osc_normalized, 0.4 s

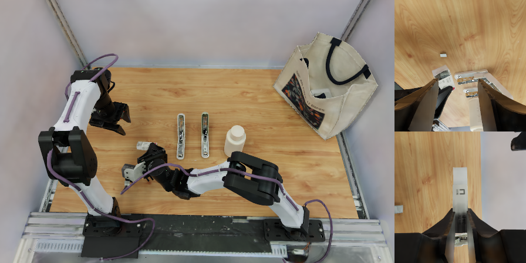R 259 194 100, 72 63 -29, 41 -6 91, 15. L 313 290 162, 2 0 -100, 98 -20 2, 49. Camera -174 10 970, 50 2 -86, 2 -100 -1

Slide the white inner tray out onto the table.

[0.018, 0.016, 0.013, -0.043, -0.197, 0.005, 0.75, -0.043, -0.113, -0.043, 0.009, 0.018, -0.029, -0.04]
